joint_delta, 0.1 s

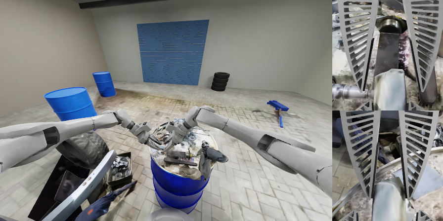R joints 0 -39 -61 -104 16 -53 57, 503 30 99, 4 53 -85, 100 -7 0, 58. L joints -14 55 84 -83 -36 4 -60, 509 73 97, -6 -69 -72, -100 9 0, 33. Base. Camera 52 23 669, 86 0 -51, 0 -100 0

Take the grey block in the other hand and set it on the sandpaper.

R500501498502500501500492 L500500500500500500500489 B500500500
